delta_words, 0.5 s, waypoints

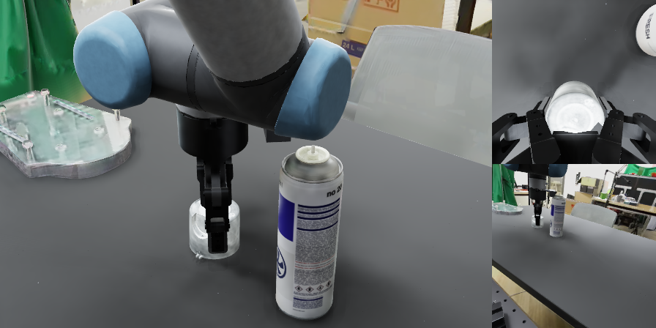R -34 452 633, 1 100 0, 7 0 -100, 54. Camera 484, 0 51 86, 100 0 0

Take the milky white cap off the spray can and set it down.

R down 3 near 3 tipaway 0 close 40
